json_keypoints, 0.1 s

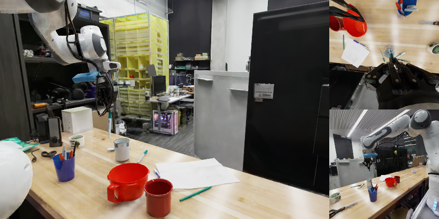R 568 292 260, 13 -11 -98, 6 99 -11, 11. Camera -38 -386 442, 82 53 -21, 54 -84 -1
{"arm": {"points": [552.2, 305.4, 377.9, 566.9, 276.5, 261.3, 568.8, 307.0, 258.0]}}

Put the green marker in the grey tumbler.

{"arm": {"points": [598.0, 299.8, 364.7, 620.1, 277.4, 248.5, 619.2, 297.3, 246.2]}}
